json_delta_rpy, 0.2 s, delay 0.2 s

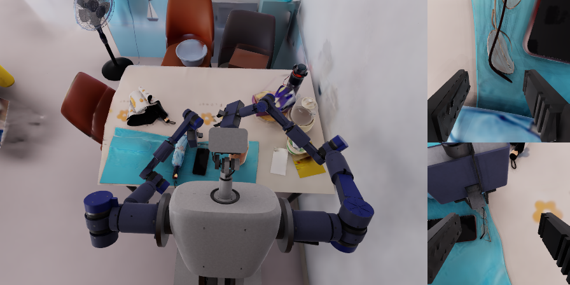R 559 36 244, 17 70 -70, 97 -23 0, 55. L 532 169 54, 1 -6 -100, -99 -11 0, 37. Camera -138 28 1286, 48 2 -88, 4 -100 0

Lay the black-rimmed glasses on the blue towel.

{"left": {"position": {"x": -0.6, "y": 0.3, "z": -2.5}, "rotation": {"roll": 0.1, "pitch": -0.1, "yaw": -0.8}}}
